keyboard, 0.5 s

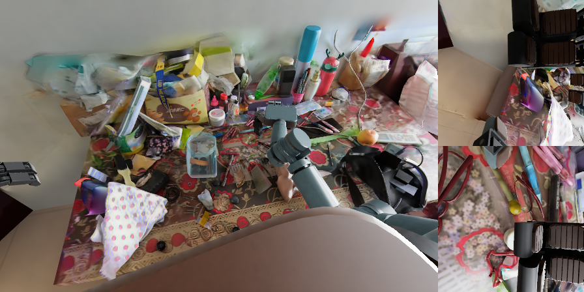R 197 595 615, -6 100 0, -62 -4 -78, 129, tips -78 -48 122, -117 -192 102, -93 -206 97, -14 -81 61, 5 -92 54. L -483 414 198, -17 96 20, 48 -10 87, 114, tips -78 57 118, -104 184 107, -79 197 103, -12 82 60, 8 92 53. Base. Head -22 49. Camera 627, 0 76 65, 100 0 0

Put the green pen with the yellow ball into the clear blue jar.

R> d11 f5 w6 z2 thumb 1 1 0 L> z2
